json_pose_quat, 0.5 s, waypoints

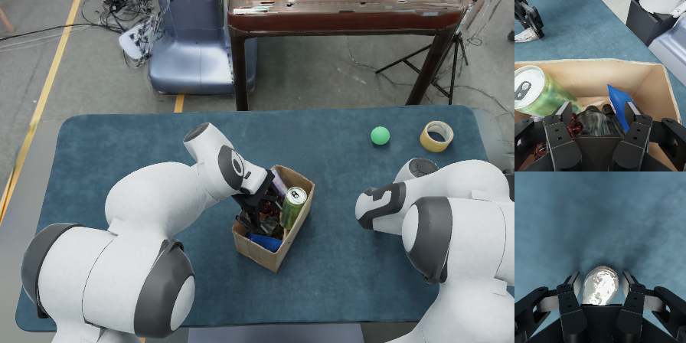R 437 -345 18, 0 0 -100, -39 92 0, 53. L 403 2 148, -29 -51 -81, -86 52 -2, 65. Camera -25 27 1166, 49 1 -87, 0 -100 -1
{"right": {"position": [0.437, -0.345, 0.018], "rotation": [0.001, 0.200, -0.980, 0.002], "gripper": 0.053}, "left": {"position": [0.403, 0.002, 0.148], "rotation": [0.263, 0.465, -0.830, 0.158], "gripper": 0.065}}

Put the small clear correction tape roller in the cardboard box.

{"right": {"position": [0.442, -0.344, 0.022], "rotation": [0.000, 0.199, -0.980, -0.001], "gripper": 0.030}, "left": {"position": [0.374, 0.052, 0.219], "rotation": [0.188, 0.484, -0.848, 0.106]}}
